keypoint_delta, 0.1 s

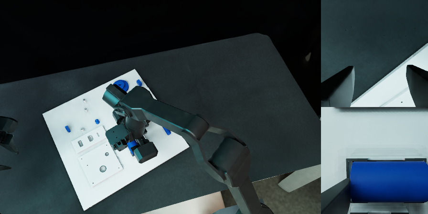R -100 759 285, -17 98 -10, -51 0 86, 53. L -430 678 207, 22 98 -1, 24 -4 97, 40. Camera 807, -1 88 48, 100 2 0

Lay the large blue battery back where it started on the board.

R501494499493499510505499491 L500500500501500504499500496
